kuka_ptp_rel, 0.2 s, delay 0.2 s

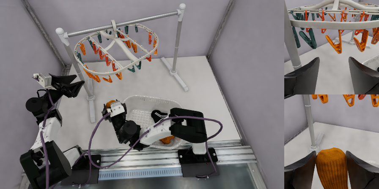R joints 82 108 56 75 59 -20, 213 121 249, 92 36 18, 37 -93 -2, 52. L joints 25 61 31 64 64 -33, 306 272 337, 72 -65 24, -68 -74 3, 56. Camera -174 -26 881, 56 -1 -83, -5 -100 -3

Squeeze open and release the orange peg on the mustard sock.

R: PTP_REL {A1 -0.29, A2 1.29, A3 0.68, A4 0.80, A5 -1.93, A6 -0.45}
R: GRIP(12.1)
L: PTP_REL {A1 0.16, A2 -0.04, A3 0.04, A4 0.16, A5 0.25, A6 -0.22}
L: GRIP(55.6)
